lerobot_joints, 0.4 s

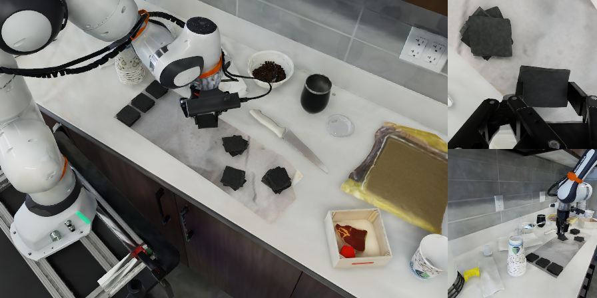R joints -13 3 3 -147 0 150 -67, 441 -73 81, 0 0 -100, -84 54 0, 52. Camera -50 -661 1043, 39 41 -82, 72 -69 0
{"j1.pos": -13.0, "j2.pos": 2.7, "j3.pos": 3.4, "j4.pos": -147.5, "j5.pos": -0.4, "j6.pos": 150.3, "j7.pos": -67.1, "grip.pos": 62}

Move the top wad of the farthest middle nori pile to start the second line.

{"j1.pos": -6.8, "j2.pos": 6.5, "j3.pos": 5.3, "j4.pos": -147.4, "j5.pos": -1.9, "j6.pos": 154.0, "j7.pos": -39.6, "grip.pos": 13}
